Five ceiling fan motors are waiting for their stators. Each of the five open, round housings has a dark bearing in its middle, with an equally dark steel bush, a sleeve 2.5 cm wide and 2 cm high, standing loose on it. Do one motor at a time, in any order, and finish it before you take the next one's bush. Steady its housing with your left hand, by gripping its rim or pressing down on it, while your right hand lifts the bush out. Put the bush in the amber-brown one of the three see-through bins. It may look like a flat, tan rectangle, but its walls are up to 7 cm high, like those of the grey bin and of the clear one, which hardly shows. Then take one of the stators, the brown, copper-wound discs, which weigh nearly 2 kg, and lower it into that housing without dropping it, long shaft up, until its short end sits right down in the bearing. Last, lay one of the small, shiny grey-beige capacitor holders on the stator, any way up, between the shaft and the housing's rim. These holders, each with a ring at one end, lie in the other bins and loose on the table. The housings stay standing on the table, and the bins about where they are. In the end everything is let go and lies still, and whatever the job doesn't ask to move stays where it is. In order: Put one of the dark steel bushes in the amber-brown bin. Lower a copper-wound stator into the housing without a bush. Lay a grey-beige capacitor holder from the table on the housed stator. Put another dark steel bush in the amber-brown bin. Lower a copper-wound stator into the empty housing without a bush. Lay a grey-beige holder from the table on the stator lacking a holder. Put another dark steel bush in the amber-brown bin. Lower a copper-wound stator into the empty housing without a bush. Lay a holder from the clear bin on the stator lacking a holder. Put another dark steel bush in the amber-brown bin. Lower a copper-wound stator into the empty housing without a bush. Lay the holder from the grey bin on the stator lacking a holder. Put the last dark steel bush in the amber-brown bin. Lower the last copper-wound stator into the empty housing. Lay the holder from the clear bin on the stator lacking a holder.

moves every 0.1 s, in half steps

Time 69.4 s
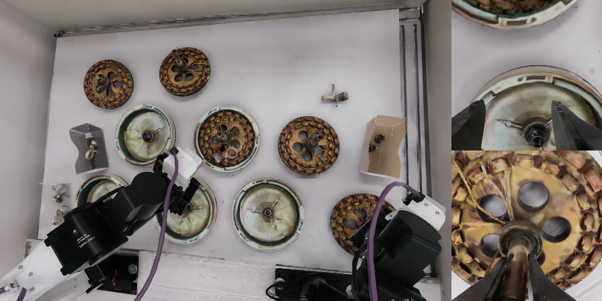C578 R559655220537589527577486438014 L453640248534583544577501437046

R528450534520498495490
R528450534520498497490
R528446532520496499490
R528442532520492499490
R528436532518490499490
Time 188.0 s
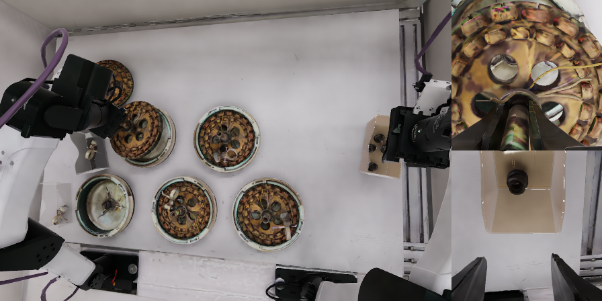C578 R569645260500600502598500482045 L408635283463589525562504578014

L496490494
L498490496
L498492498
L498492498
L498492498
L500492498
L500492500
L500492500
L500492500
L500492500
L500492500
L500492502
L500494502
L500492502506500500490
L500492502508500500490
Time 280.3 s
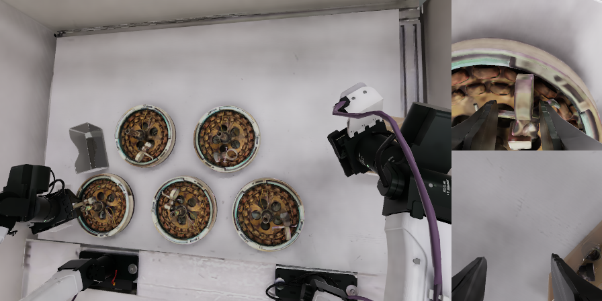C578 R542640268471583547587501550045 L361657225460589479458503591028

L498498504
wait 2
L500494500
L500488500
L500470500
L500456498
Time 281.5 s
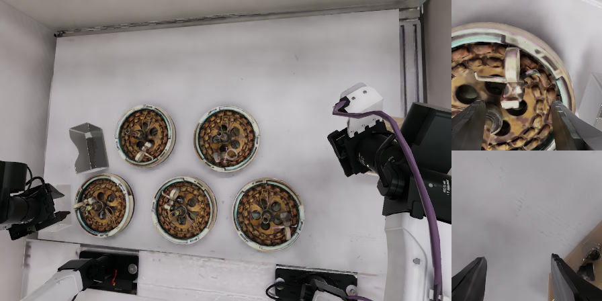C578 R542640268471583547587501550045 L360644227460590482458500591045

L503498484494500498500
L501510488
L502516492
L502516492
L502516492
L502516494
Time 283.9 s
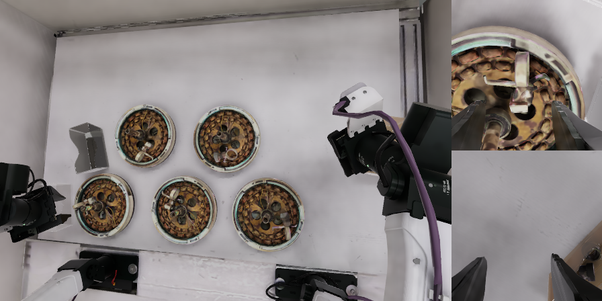C578 R542640268471583547587501550045 L360645225460589480458502591046

done
